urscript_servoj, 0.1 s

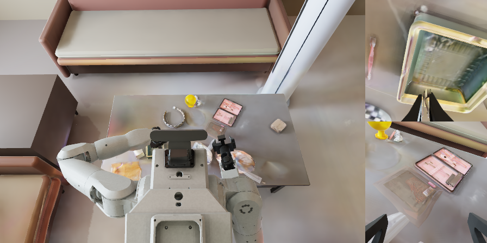R joints 32 -13 1 126 4 -28 -1, 438 -251 116, 92 0 -40, 11 -96 26, 89. L joints 49 53 -83 -117 -45 -1 77, 427 154 73, 17 5 -98, -35 94 -1, 9. Camera -168 -16 1382, 50 1 -86, 0 -100 -1
servoj([0.5607, -0.2234, 0.0119, 2.1920, 0.0767, -0.4808, -0.0182]) # right
rq_move(3) # right
servoj([0.8611, 0.9329, -1.4572, -2.0479, -0.7853, -0.0222, 1.3427]) # left
rq_move(231) # left

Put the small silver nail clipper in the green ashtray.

servoj([0.8530, 0.9368, -1.4636, -2.0447, -0.8017, -0.0171, 1.3246]) # left
rq_move(255) # left
